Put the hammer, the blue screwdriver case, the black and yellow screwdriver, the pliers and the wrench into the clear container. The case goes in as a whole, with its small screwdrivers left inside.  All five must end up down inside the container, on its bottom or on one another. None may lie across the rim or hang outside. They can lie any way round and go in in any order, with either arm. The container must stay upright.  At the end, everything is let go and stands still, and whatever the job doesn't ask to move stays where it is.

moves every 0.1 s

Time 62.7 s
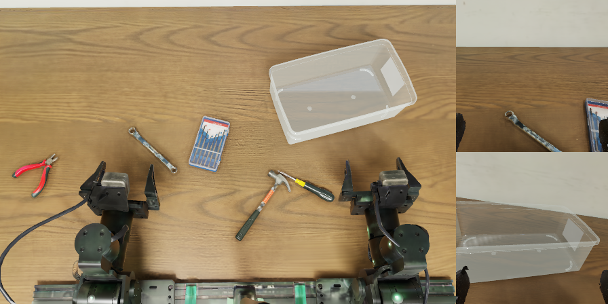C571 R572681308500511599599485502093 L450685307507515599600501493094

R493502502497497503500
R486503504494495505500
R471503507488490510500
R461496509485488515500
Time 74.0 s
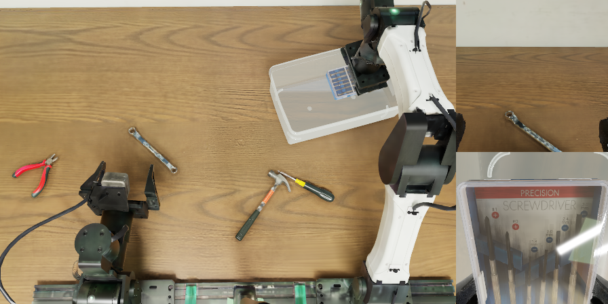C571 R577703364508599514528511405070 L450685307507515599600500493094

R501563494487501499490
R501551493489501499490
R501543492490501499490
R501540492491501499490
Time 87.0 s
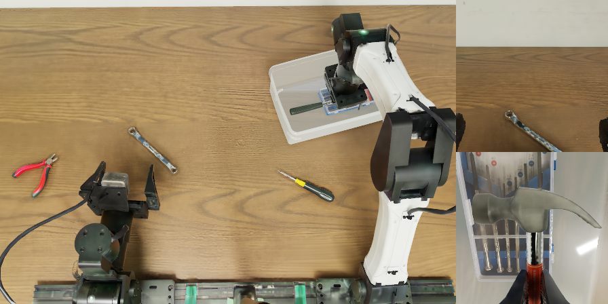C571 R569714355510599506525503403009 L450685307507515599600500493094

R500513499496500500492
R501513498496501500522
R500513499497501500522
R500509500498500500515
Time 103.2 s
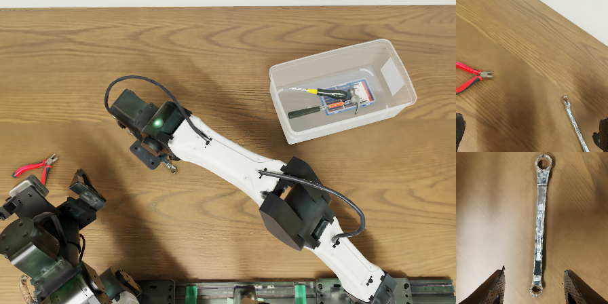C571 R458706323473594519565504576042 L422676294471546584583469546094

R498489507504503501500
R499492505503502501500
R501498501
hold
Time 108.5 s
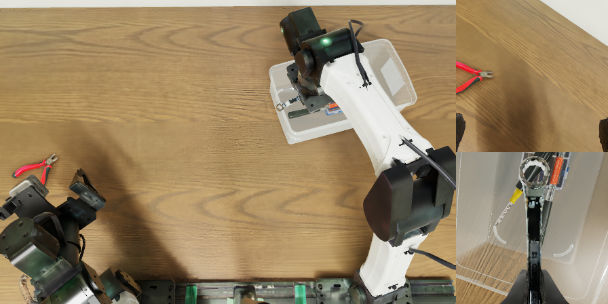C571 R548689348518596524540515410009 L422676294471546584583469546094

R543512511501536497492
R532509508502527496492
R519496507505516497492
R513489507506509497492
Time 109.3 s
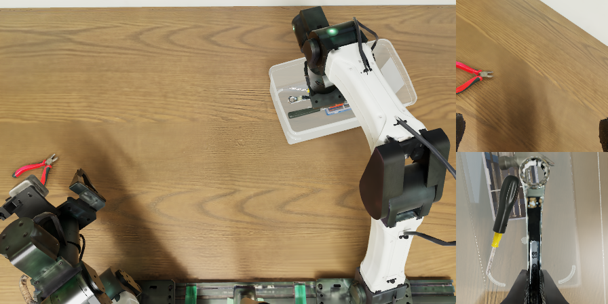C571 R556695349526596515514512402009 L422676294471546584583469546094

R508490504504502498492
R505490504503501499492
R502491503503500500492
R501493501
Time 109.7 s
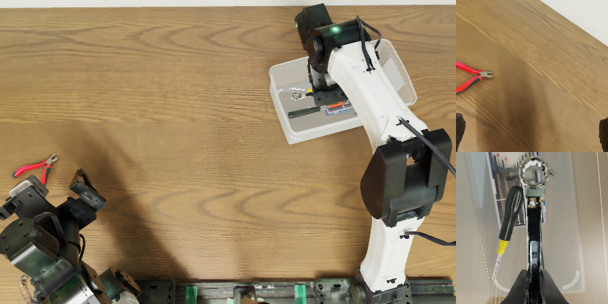C571 R558694350528595516513513402009 L422676294471546584583469546094

R500495499
R500495498
R500495499
R500496499
R500497499
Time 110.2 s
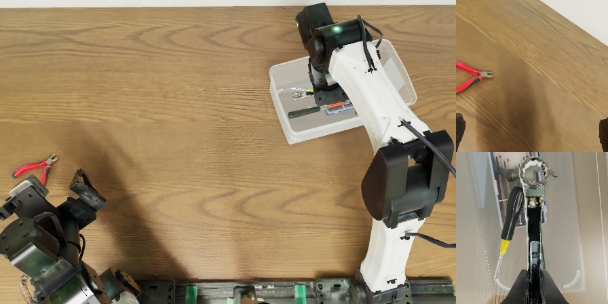C571 R558693350527595517513514402009 L422676294471546584583469546094

hold
R500502498
R500503499
R500503498
R500503498
R499503498
R500503498
R500503498
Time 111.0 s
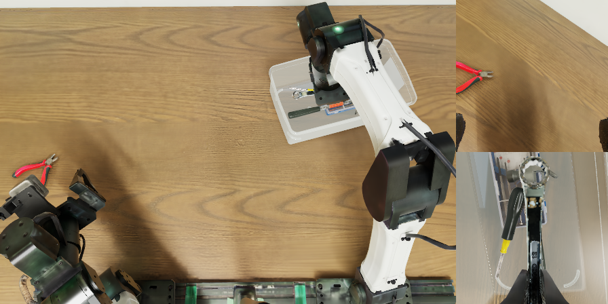C571 R558692350527595518513515402009 L422676294471546584583469546094

R499502499
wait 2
R502515501497501499492
R504529503494502498492
R506547501489502497492
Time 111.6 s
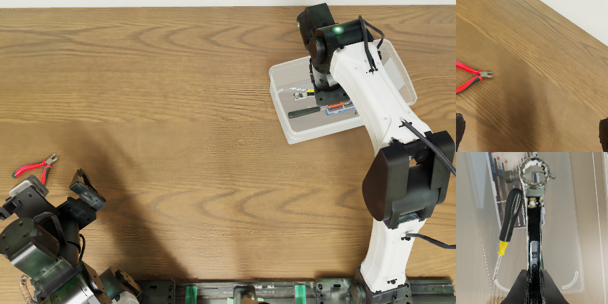C571 R559694350528595516512513402009 L422676294471546584583469546094

R506563501486502496492
R504561500486502496492
R503551497488501497492
R502536497492501498492
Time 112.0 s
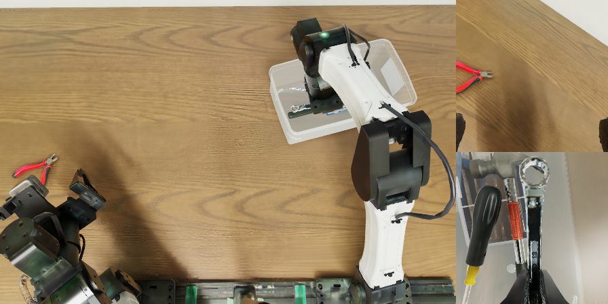C571 R560709349531595504512500401009 L422676294471546584583469546094

R501529498494501498492
R501523498495501498492
R501521499495501499492
R501518499496501499492
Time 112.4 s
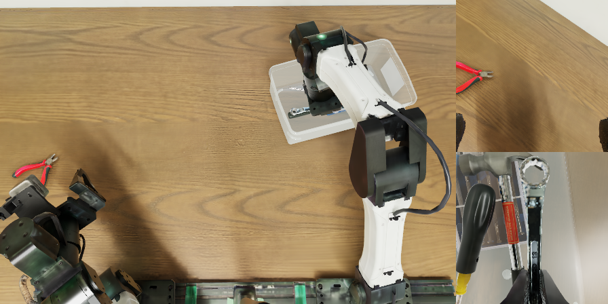C571 R560711349531595502512498401009 L422676294471546584583469546094

R500516500497500499492
R500515500497501499520
R500516500497501499520
R500513501498501499514
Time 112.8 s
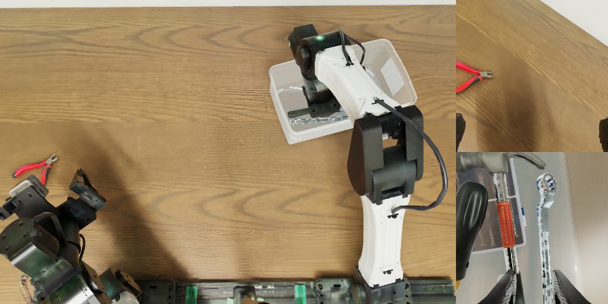C571 R561714348532595499511495401027 L422676294471546584583469546094

R500507501
R500501502
R500499502
R500499502
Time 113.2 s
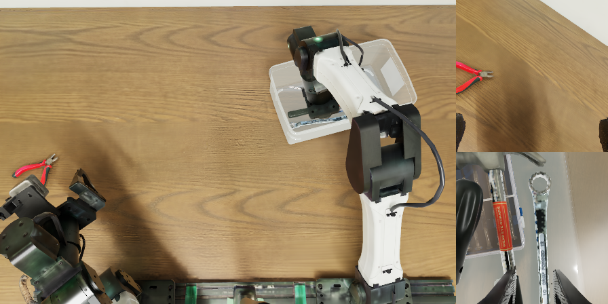C571 R561715348532595498511494401027 L422676294471546584583469546094

R500499502
hold
hold
hold
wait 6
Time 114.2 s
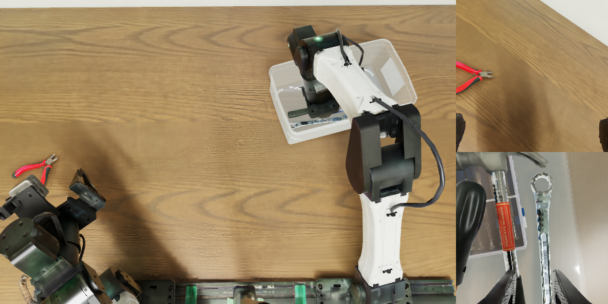C571 R561715349532595499511495401027 L422676294471546584583469546094

hold
R499488502503499501500 L496504503496502503500
R499476503506499502500 L491507505491504507500
R500455503509500504500 L481511509484510512500
R502434503511501506500 L473511511479515518500
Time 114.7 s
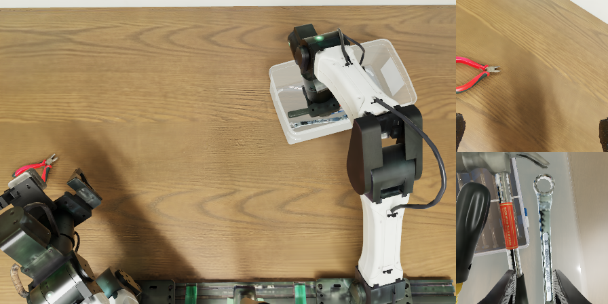C571 R561712349532595501510497401027 L418680295473556578586477546094

R508422498510505510500 L470514514476522521500
R512422492507508514500 L472514516476528522500
R517439480503511517540 L471514518478534521500
R517454472502512518540 L471513518479537520500
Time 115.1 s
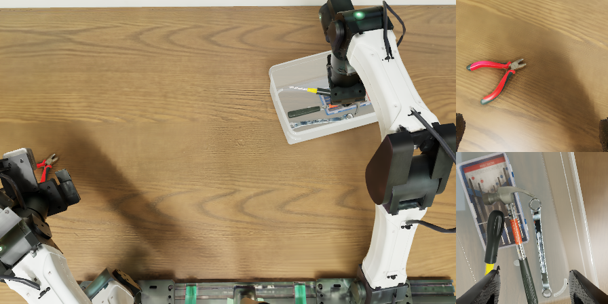C571 R566694348524597503502503400049 L409686299478572566595499532094

R517470461502513519540 L471515519481541518494
R517481452502514520527 L473517519482544516494
R519499443502516522514 L471516520486547514479
R521512442503519523500 L471516520488549512481
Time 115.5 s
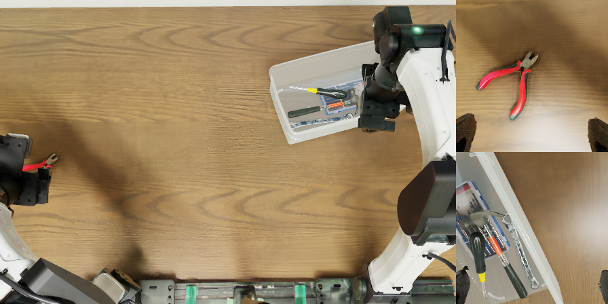C571 R578689334506600503481504402093 L396695304496587550598512487075

R518521444502519523500 L472514519492548509485
R513523450502519523500 L473513519496547507493
R504517462502514519500 L479512517500541505500
R499510471502511515500 L484511516502535504500
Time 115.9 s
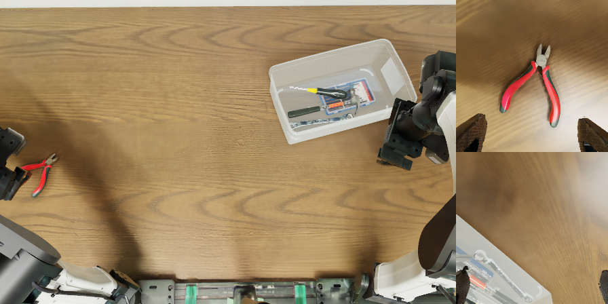C571 R586697320491599504461500408093 L387700309511591540586512450065

R493502483503505510500 L495511514503527502500
R491498489502502507500 L500512513504519501500
R490496492502500505500 L505509509504512500500
R491496493502500504500 L506504507503508499500
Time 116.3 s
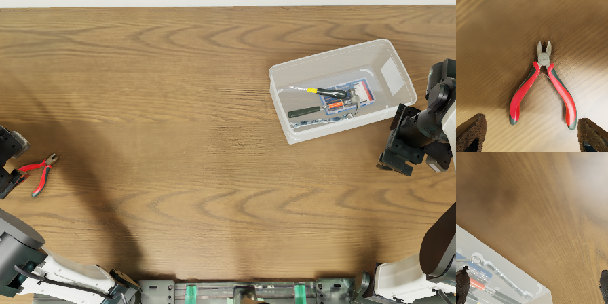C571 R587698318486599506457499410093 L384705311517591537574513434065

R492496492502500504500 L506500506503505499500
R492496492502500504500 L506500506503504498500
R494496494501500503500 L506500506503503498500
R496499497 L506500506503503498500
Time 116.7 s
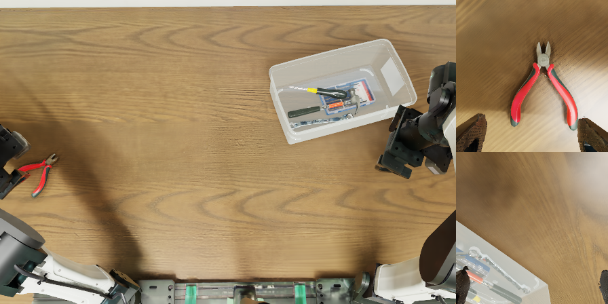C571 R585697317484598508457500410093 L384705311517591537572514432065

R498501497 L505500505502502498500
R499501498 L504500503
L503500502
L502500502
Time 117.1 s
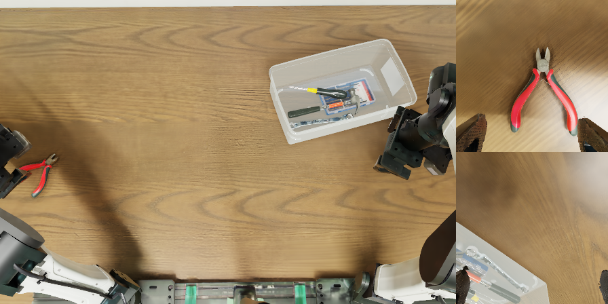C571 R585697317482598508457499410093 L385705312519590539571514431065

hold
hold
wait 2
L503513505501499495500
L506525509503499489500
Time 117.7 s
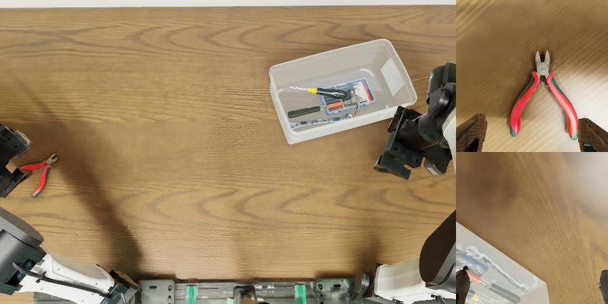C571 R585697317482598508457499410093 L386707313522589539571513431065

L511537513505499483500
L515541515506498480500
L515534513506498482500
L515526509505498484500
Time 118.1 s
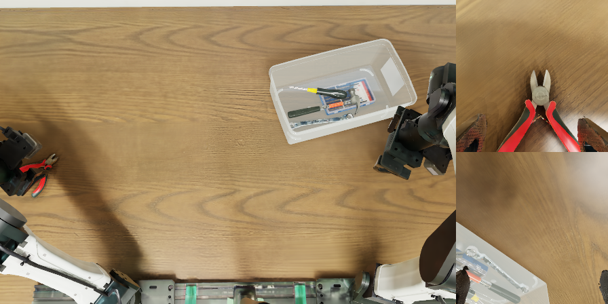C571 R585697317482598508457499410093 L389720318537583543573503431065

L513517506504498487500
L510512505504498490500
L506507503503498494500
L503503501502498496500
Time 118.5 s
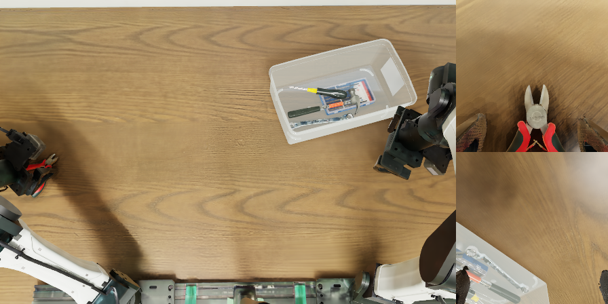C571 R585697317482598508457499410093 L391724319543578546573499432065

L503501499500498497500
L502502498
L502502498
L502502498
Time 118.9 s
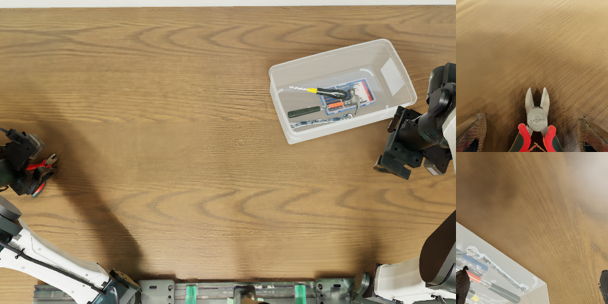C571 R585697317482598508457499410093 L392724320544577546573499432065

L502502498
L502502498
L502502498
L502502498
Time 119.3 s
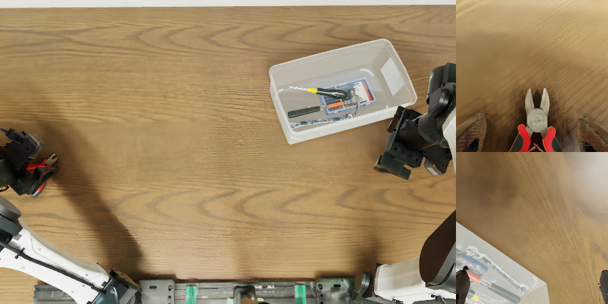C571 R585697317482598508457499410093 L392724320544577547574498433065

L502502498
L502502499
L501501499
hold
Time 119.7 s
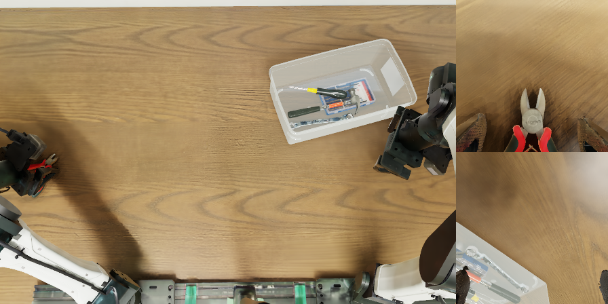C571 R585697317482598508457499410093 L392724319545576546574497433065

hold
hold
L500500500500500501460
L499500500500500501460
L500500499500500500460
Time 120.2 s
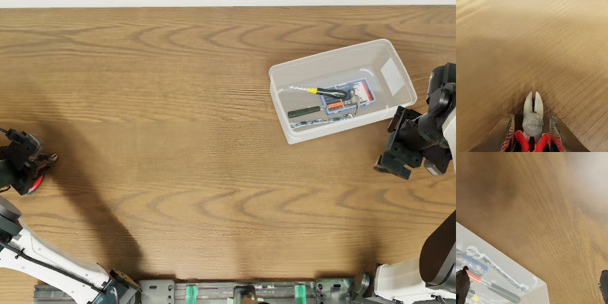C571 R585697317482598508457499410093 L393723320545575548574498433026

L498503496498500502474
L498503497498501502479
L499503497497501502479
L499503497498501502479
L495492499500500505490
L492480502502500507490
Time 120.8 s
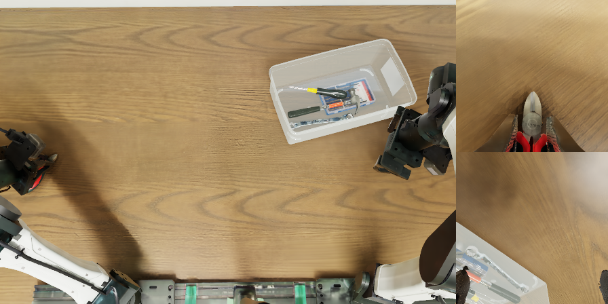C571 R585697317482598508457499410093 L393723320545575548574498433022

L494473504504500509490
L495467506505501511490
L515461515508502512490
L532459523509504513490
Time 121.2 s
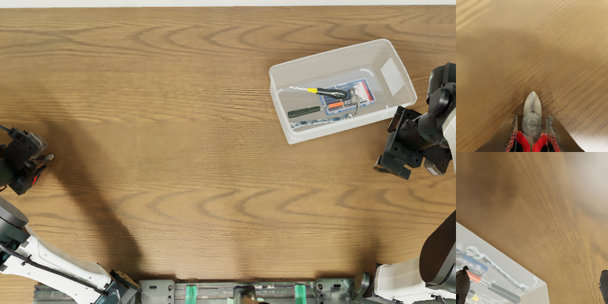C571 R585697317482598508457499410093 L394719320537580548573507432022

L559459529509506511490
L572461531508506509490
L579464529508505506490
L580466528507505504490
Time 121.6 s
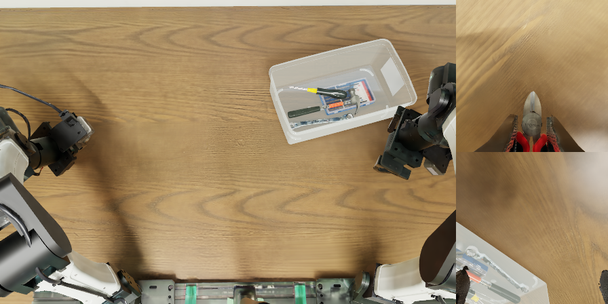C571 R585697317482598508457499410093 L419711330532581549561522424022

L579467526507504501490
L579467526507504499490
L579467525507503496490
L580467525507503495490
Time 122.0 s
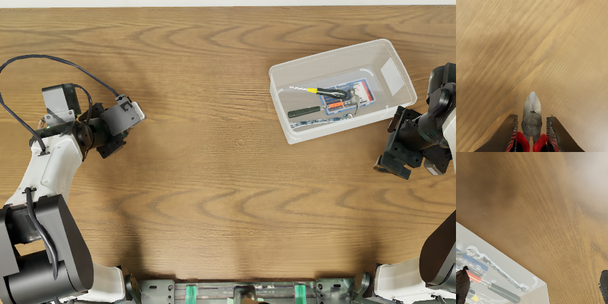C571 R585697317482598508457499410093 L446705338535579550552528419022

L580466524506502493490
L581464524506501492490
L580458529507499490490
L581454533507498489490
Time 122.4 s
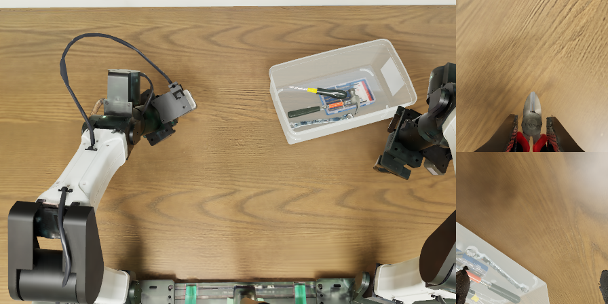C571 R585697317482598508457499410093 L474699344542576550547529417022

L582459532503496488490
L582464529501495487490
L582463529499494486490
L583461529499493486490
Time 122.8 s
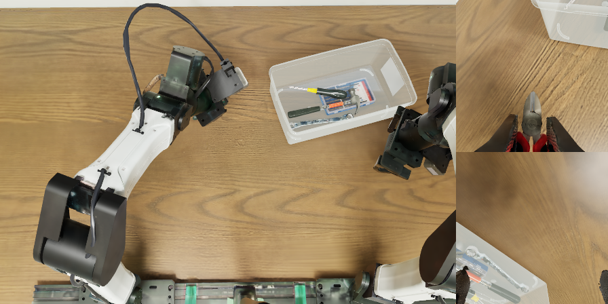C571 R585697317482598508457499410093 L498693350548572550550525417022

L584461527497491486490
L584464524495490486490
L583467523493488486490
L581469523492487486490
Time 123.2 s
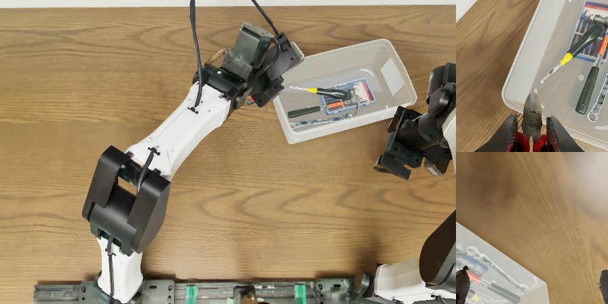C571 R585697317482598508457499410093 L530686358551571548558513419022

L573475520492487488490
L565480517493487489490
L551488513494488491490
L541493510495489492490
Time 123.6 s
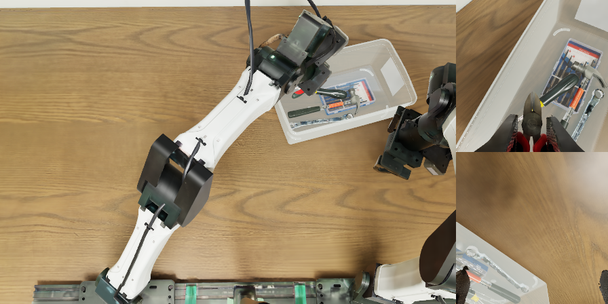C571 R585697317482598508457499410093 L549686362550573547565503424022

L531504507496491493490
L527512505497492493490
L520512503498494494490
L517507503500496494490
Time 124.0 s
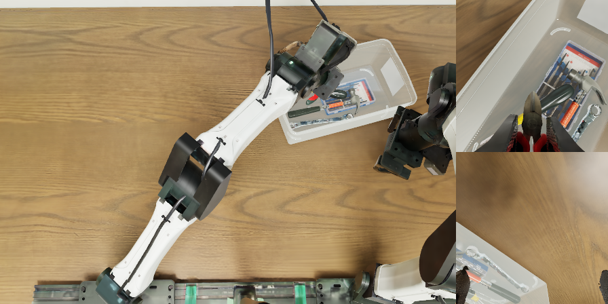C571 R585697317482598508457499410093 L557695364547575547572497431022

L512494502502498494490
L508489501502499495490
L505491498
L506488498
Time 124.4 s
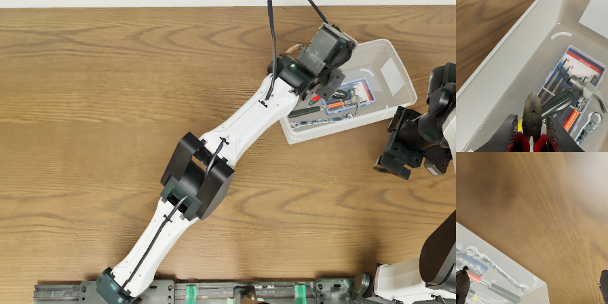C571 R585697317482598508457499410093 L558696364548574548573496432022

L506488498501501497490
L506487499501501497490
L506487499501501497490
L505487500501501497490
